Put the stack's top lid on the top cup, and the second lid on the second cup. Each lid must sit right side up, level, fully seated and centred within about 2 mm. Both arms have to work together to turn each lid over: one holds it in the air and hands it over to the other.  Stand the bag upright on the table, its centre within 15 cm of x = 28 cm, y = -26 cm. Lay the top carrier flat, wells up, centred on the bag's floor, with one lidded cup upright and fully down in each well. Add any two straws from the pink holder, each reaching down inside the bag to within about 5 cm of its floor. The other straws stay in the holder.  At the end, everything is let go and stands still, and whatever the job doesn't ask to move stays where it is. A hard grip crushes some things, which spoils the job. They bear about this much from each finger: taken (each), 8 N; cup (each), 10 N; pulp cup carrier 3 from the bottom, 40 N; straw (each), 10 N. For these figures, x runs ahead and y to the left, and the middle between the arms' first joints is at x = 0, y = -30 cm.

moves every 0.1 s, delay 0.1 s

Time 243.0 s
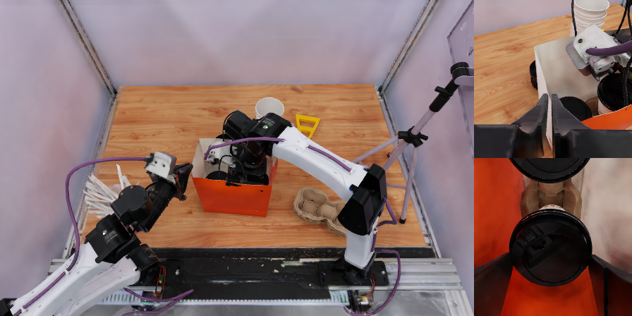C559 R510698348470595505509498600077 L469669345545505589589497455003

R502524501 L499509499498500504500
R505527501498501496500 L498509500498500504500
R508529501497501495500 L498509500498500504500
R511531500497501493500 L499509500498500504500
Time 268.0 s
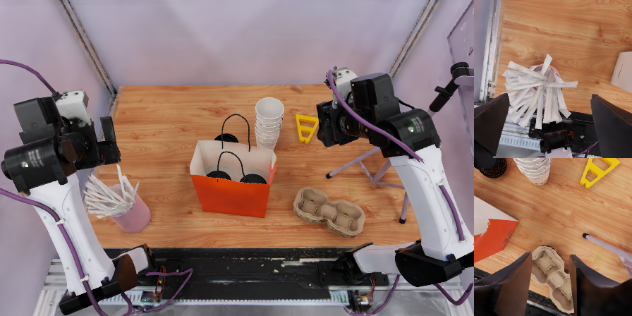C559 R557655360473568568593500537037 L419649343490571569599499515085

R499503503 L496495508503499502500
R499503502 L498498504
L499500502
L498501500
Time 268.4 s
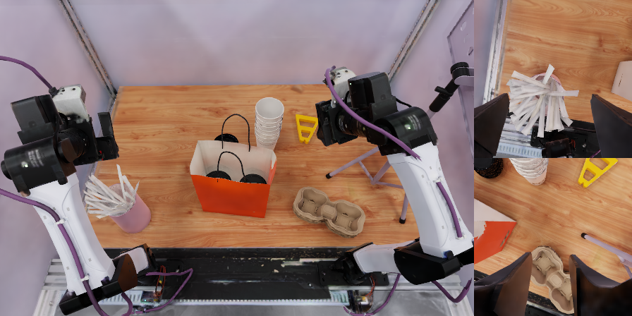C559 R557656361474569568593499537037 L418648345489569572599500515085

L498502499
L499502499
L499501498
L500501498
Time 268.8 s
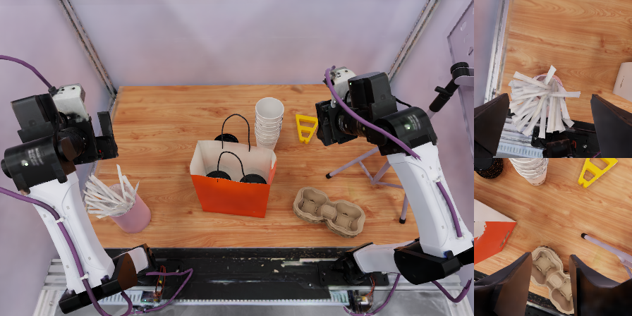C559 R557656361474569568593499537037 L417648345488569571599501516085

L501501498
L502501498
L502501498
L502501498
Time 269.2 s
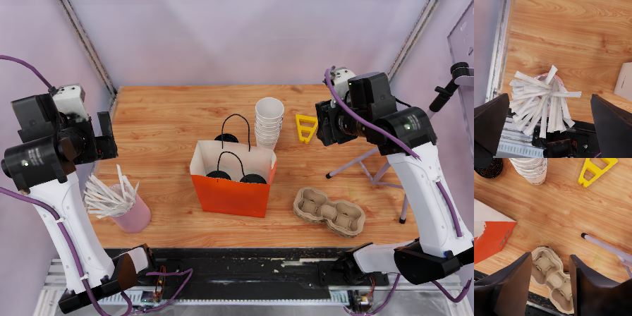C559 R557656361474569568593499537037 L417648345487569571599501516085

L501501498
hold
L501507501497500500460
L501514504495499501460
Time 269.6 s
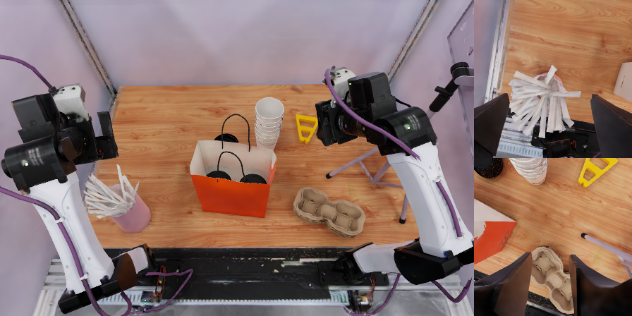C559 R557656361474569568593499537037 L417648345487569571599501516074

L500527510489498503460
L498540515484496504477
L495541517484495504482
L493542520484493506492
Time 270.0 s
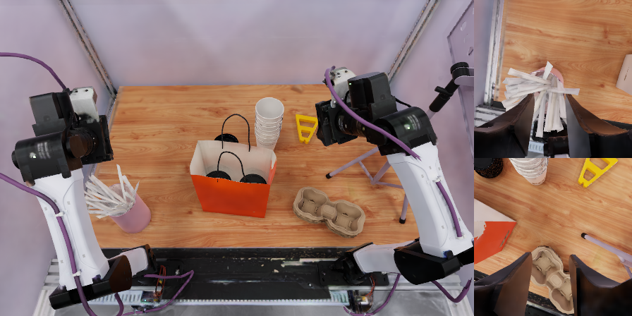C559 R557656361474569568593499537037 L420654347488575564599504514028

L492543521484492507500
L493540519486493507500
L492543517486493507500
L491542514487493506500
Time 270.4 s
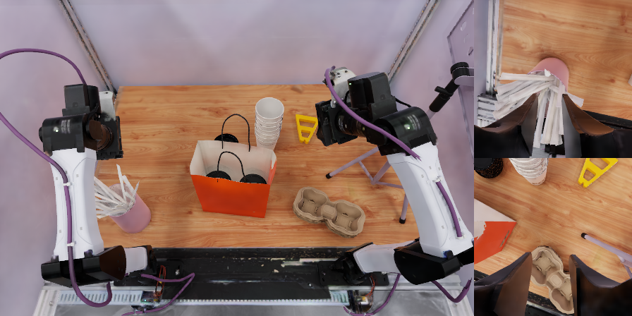C559 R557656361474569568593499537037 L419668353481585548598512517024

L493538512489495506500
L493533507492496505500
L493528502495497504500
L493524499497498503500
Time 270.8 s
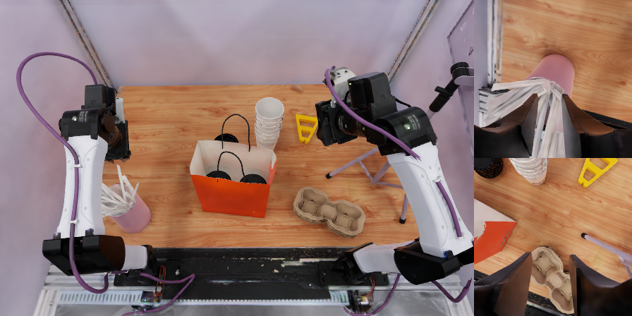C559 R557656361474569568593499537037 L418677355476589539597518518024

L494519498499498502500
L495512498
L495510497
L495510496
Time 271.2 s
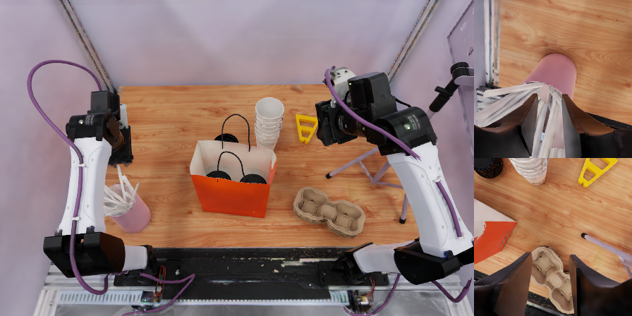C559 R557656361474569568593499537037 L418681355476589538597518518024

L495513495
L495514495
L495513496
L495509497
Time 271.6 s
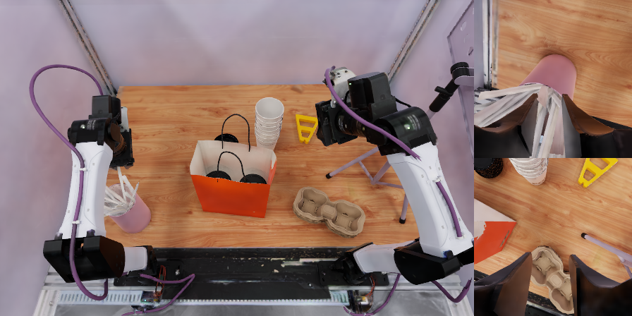C559 R557656361474569568593499537037 L418684354476589538597518518024

L495507497
L495505497
L495505497
L495506496
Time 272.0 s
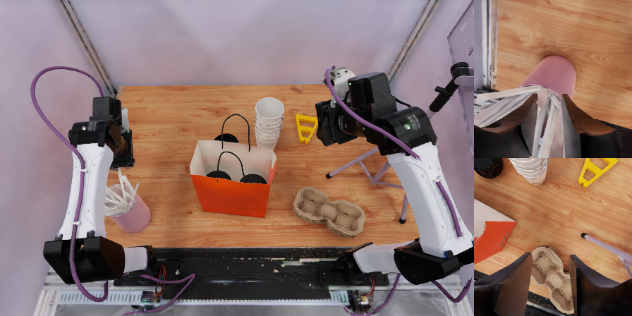C559 R557656361474569568593499537037 L418684354476589539597518519024

L495506496
L495505496
L496502498
L498500499
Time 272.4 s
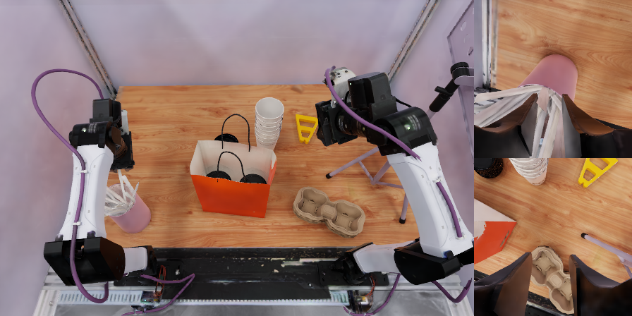C559 R557656361474569568593499537037 L417686353475589538596519520024

L499500500
hold
hold
L500500500499501500481
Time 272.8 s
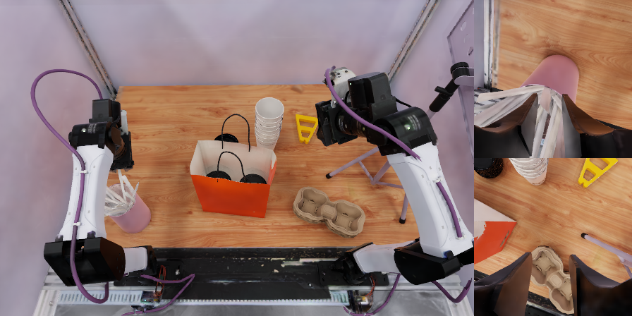C559 R557656361474569568593499537037 L417686353474589538596519520024

L500500500499501500481
L500500500499500500488
hold
hold
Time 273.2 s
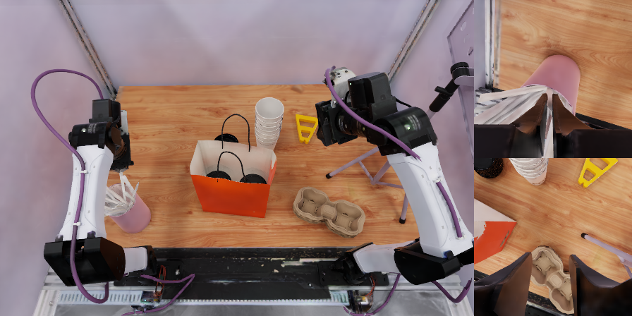C559 R557656361474569568593499537037 L417686353474589538596520519004

hold
L502493502500499500500
L503485505500497500500
L505470509501495501500
L506458512502493502500
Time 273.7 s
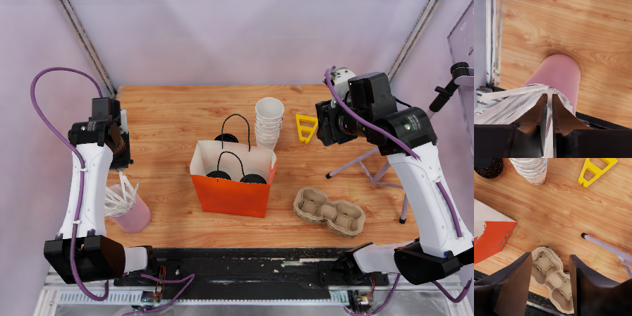C559 R557656361474569568593499537037 L416683355473589537596520521004

L510452509504496502500
L512451504505498502500
L513453495507501502500
L513453489509504502500
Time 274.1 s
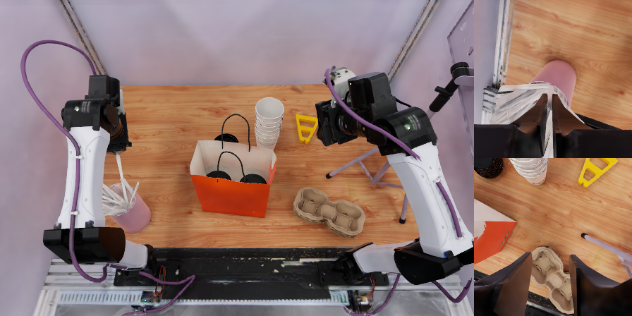C559 R557656361474569568593499537037 L419669359471586542595521524004

L511455481511506502500
L510455476513507501500
L508453469516508500500
L507452465518509500500
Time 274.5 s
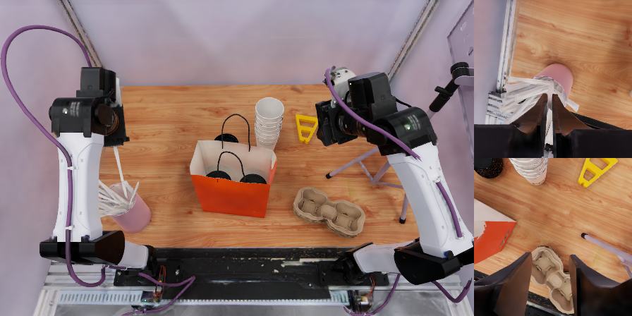C559 R557656361474569568593499537037 L422655355472579555596519521004

L509451468520511498500
L513451473521512497500
L517449485522514494500
L520448495522514493500
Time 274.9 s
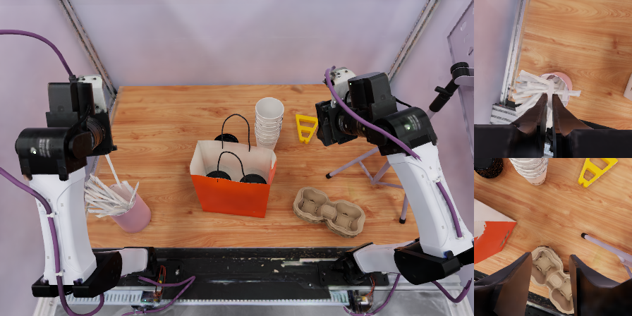C559 R557656361474569568593499537037 L423640345477565573597514518004

L526449501522517492500
L530451504521518492500
L538457504519522492500
L543458502518525492500
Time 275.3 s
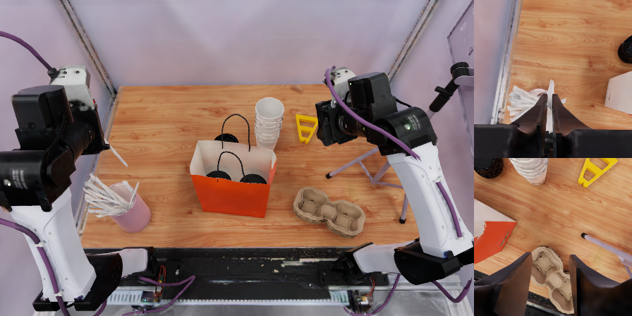C559 R557656361474569568593499537037 L429626343491550586600505508004

L549463498516528494500
L553467495515530495500
L554471492513531495500
L552473490512529495500
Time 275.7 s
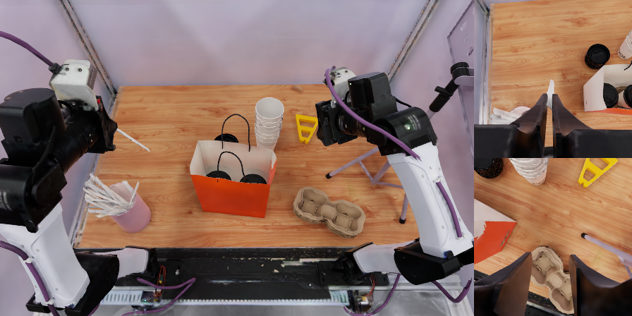C559 R557656361474569568593499537037 L442619341517541590598500482004

L537476493511521496500
L538474491511521495500
L537473491512520495500
L533475492510517495500
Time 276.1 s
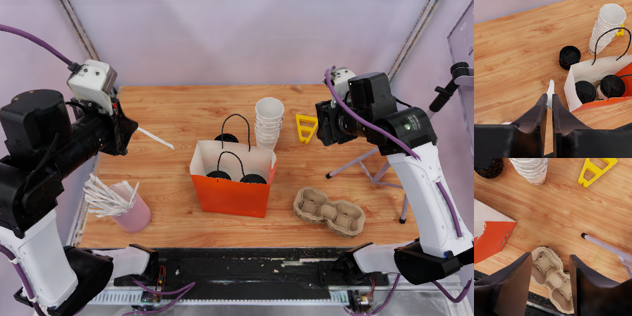C559 R557656361474569568593499537037 L453616338537535586592500460004

L534472491512517493500
L530471493511514492500
L528472493511513492500
L528475495509512492500
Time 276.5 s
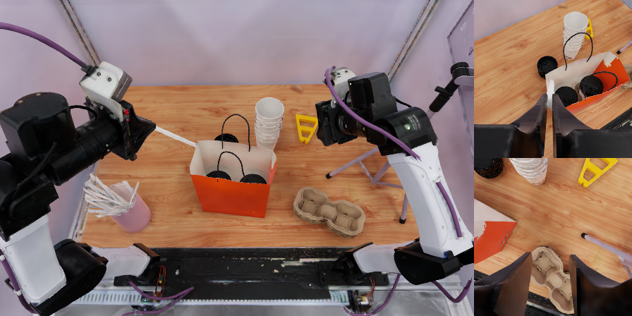C559 R557656361474569568593499537037 L463612335555528579582501443004

L522475496509510492500
L521477497508509492500
L519480498507508493500
L519483497506508494500
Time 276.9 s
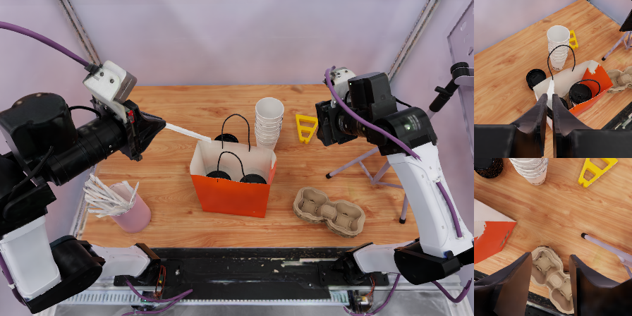C559 R557656361474569568593499537037 L468608333562522575577501436004

L517485498505507495500
L515485498504507495500
L514486498504506495500
L514485497505506495500
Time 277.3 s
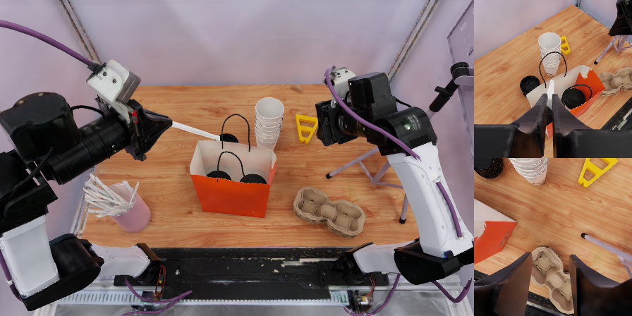C559 R557656361474569568593499537037 L470607333565520573575501433004

L515484496505507495500
L512486497504506495500
L509488499504504496500
L508489500503503496500
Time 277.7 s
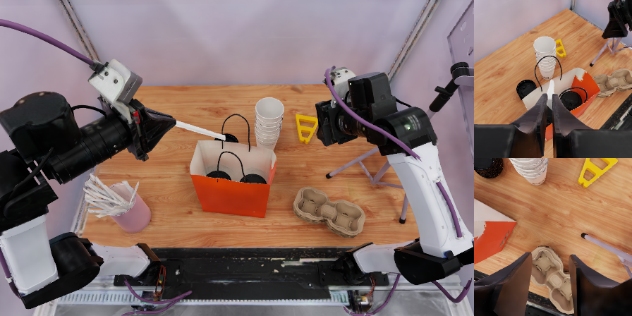C559 R557656361474569568593499537037 L472605332568518571572501431004

L508489499503504496500
L507490499503503497500
L508490499503503497500
L507491498503503497500
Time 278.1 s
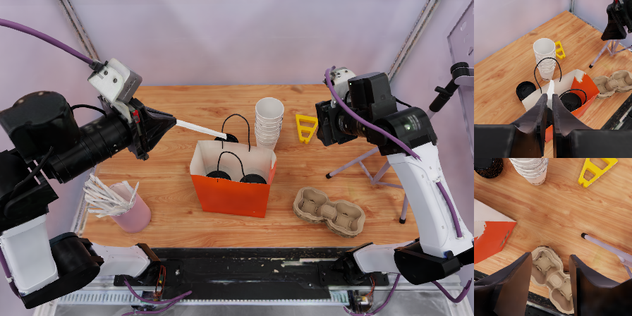C559 R557656361474569568593499537037 L473605332568517571572501431004

L504493499502502497500
L500495499
L501499500
L501502500
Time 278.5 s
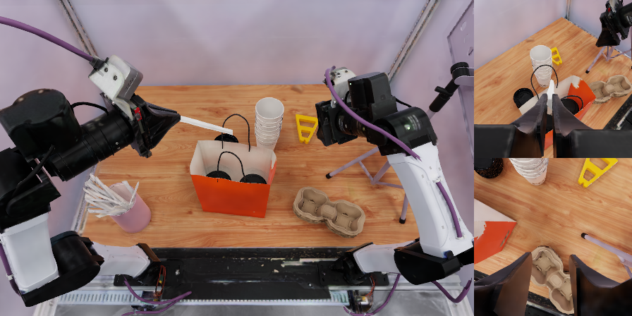C559 R557656361474569568593499537037 L475602332571513570570500429004

L500503500
L500503500
L500503501
L500503501
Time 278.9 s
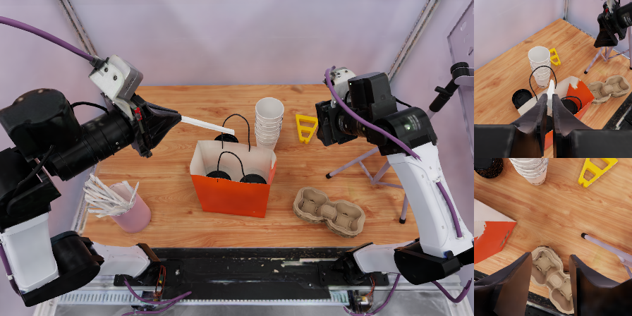C559 R557656361474569568593499537037 L475603332571513569570500428004

L499502500
L499502500
L499502501
L499502500
L502507504498499503500
L507513507496500505500
L515522513493500508500
L522529518491501510500
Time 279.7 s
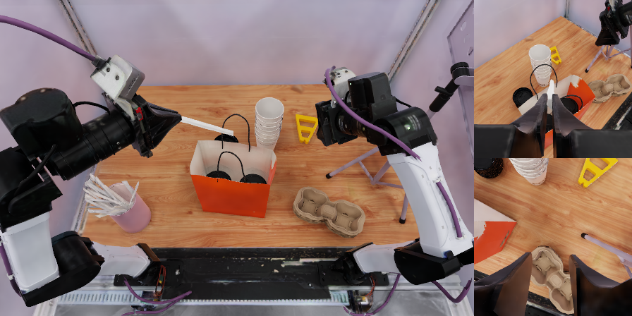C559 R557656361474569568593499537037 L476604333570516569570500429004

L524529518490502510500
L523532520489504510500
L522533519488506509500
L517528516489507507500
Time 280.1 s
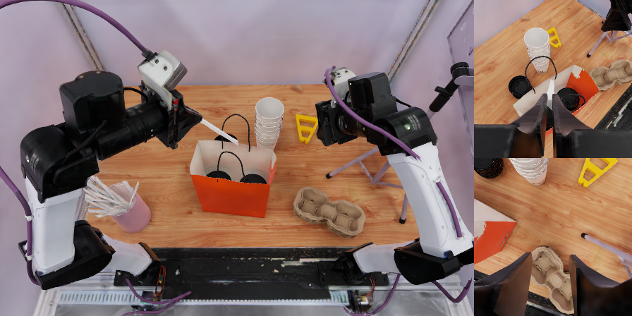C559 R557656361474569568593499537037 L484615342568533565569499428004

L514527516490508507500
L514530519490509507500
L512528519490508506500
L513528520492509506500
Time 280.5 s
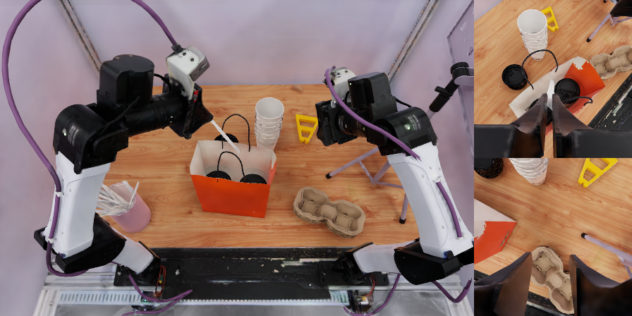C559 R557656361474569568593499537037 L488624350568544559567495426004

L515530520493509506500
L515529520494508506500
L515532521496508505500
L516532522499509502500
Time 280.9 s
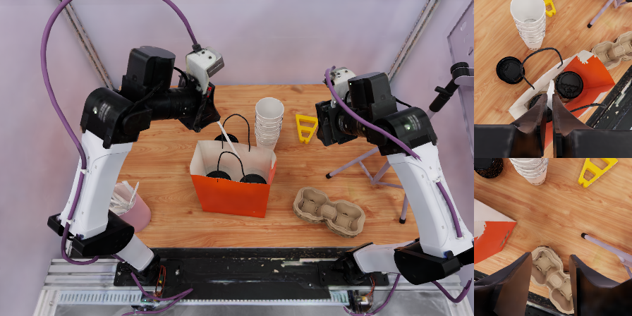C559 R557656361474569568593499537037 L491633356568553551564492423004

L512522516501508500500
L507517510505508497500
L502511504509508493500
L498521500509508493500
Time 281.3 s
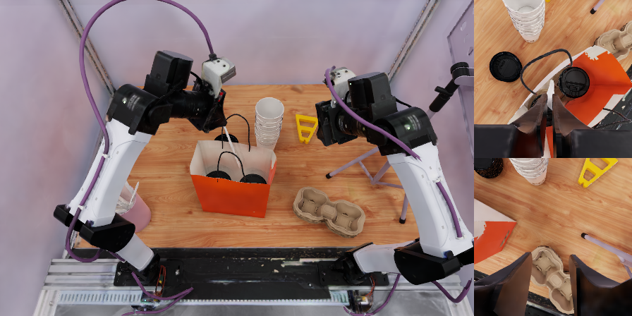C559 R557656361474569568593499537037 L493648362568559544560490421004

L496522500509507492500
L499521502510506492500
L501522504509505493500
L502523504508504494500
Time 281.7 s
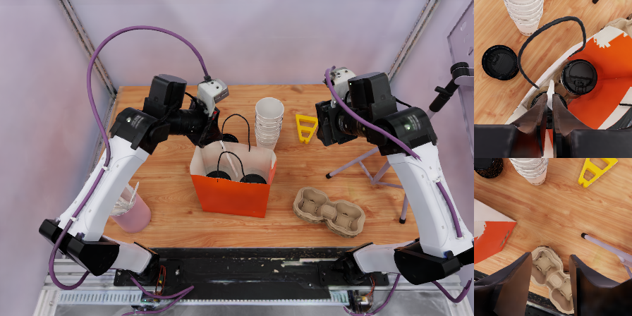C559 R557656361474569568593499537037 L490660361570557542558489419004

L502521504506503495500
L503509503506503495500
L503505502506503496500
L503504501506503496500
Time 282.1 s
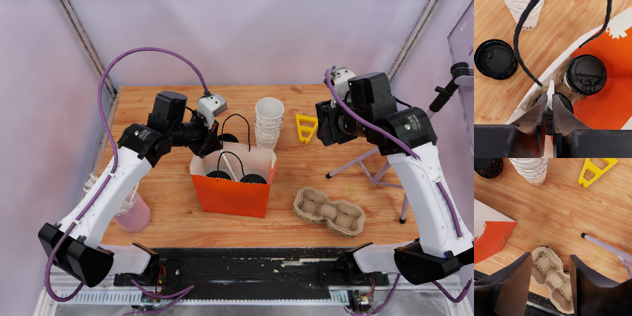C559 R557656361474569568593499537037 L489670362571556542557488419004

L502504499505502497500
L501504498504502498500
L502501499504502498500
L502502499504502498500
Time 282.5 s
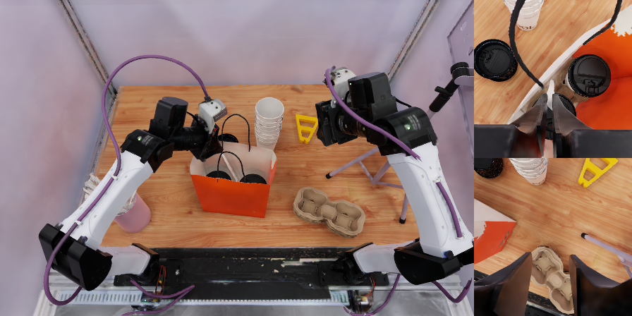C559 R557656361474569568593499537037 L489675361572555543557488419004

L501502498504502498500
L501501498503502498500
L501500497503502498500
L501500497503502498500
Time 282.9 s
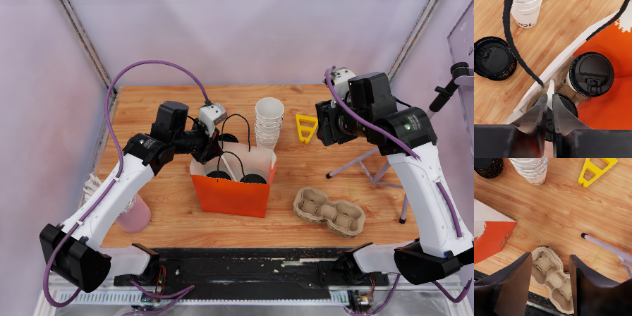C559 R557656361474569568593499537037 L489678361572555542557488419004

L500501497502502499500
L500499497502502499500
L501498497
L501498497
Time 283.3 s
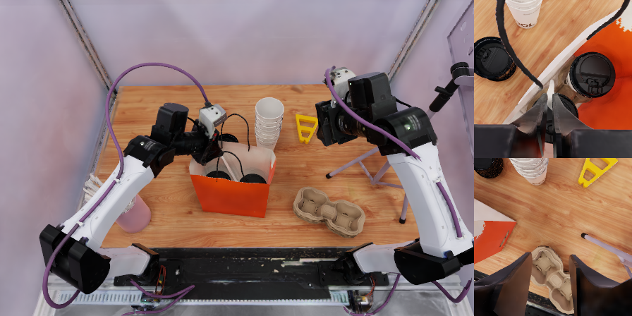C559 R557656361474569568593499537037 L489678361572555543557489419004

L500498497
L500498497
L500498497
L500498497
L500498497
L500499498
hold
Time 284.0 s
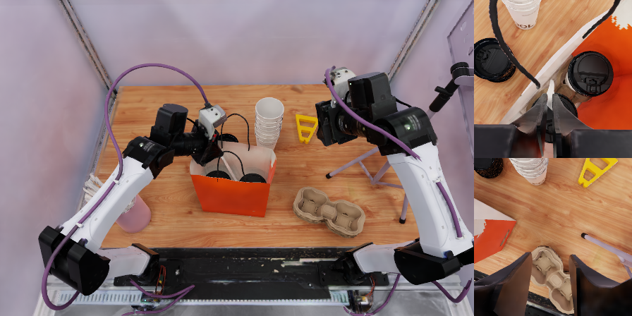C559 R557656361474569568593499537037 L489678360573554542556489418004

hold
hold
hold
L500499500500500500514
L500500500500500500514
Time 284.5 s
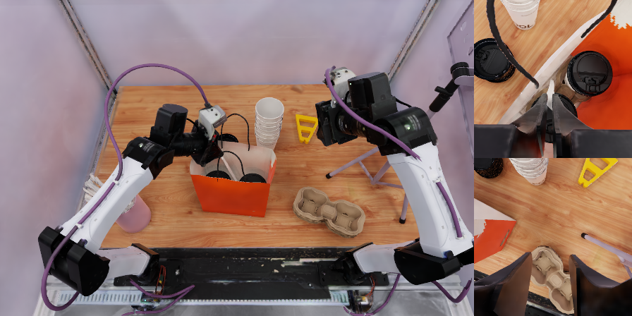C559 R557656361474569568593499537037 L489678360573554542555489417007

L500499500500500500511
hold
hold
hold
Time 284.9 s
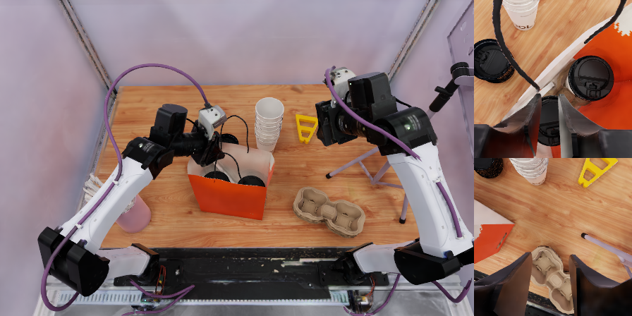C559 R557656361474569568593499537037 L490678360573553542555489417017

L500492501
L500484501
L499464501
L500447501
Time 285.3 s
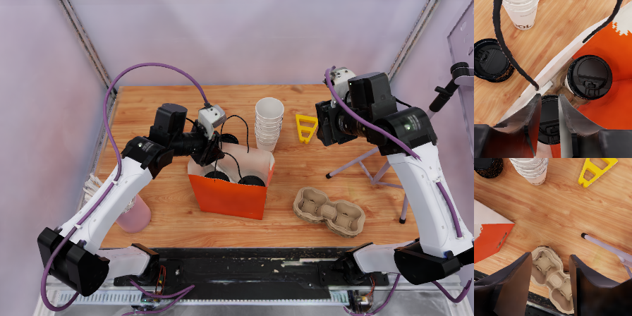C559 R557656361474569568593499537037 L489676360573554542555489417017

L493437502499497501500
L486438500497495502500
L470462500494489504500
L459484500492484506500
